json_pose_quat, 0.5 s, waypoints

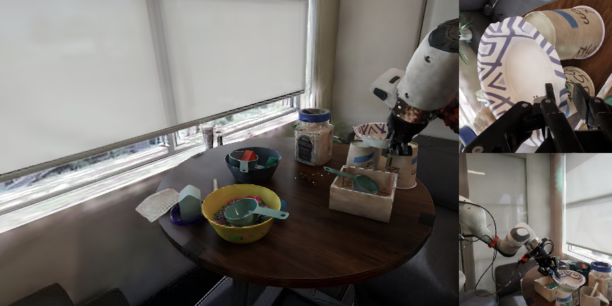R 491 -106 132, 36 -57 -74, -40 62 -68, 27. Camera 300 616 401, 68 -62 -38, -69 -72 -7
{"arm": {"position": [0.491, -0.106, 0.132], "rotation": [0.098, -0.260, 0.895, -0.350], "gripper": 0.027}}

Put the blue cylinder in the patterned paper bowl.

{"arm": {"position": [0.469, -0.068, 0.208], "rotation": [0.097, -0.255, 0.897, -0.347], "gripper": 0.028}}
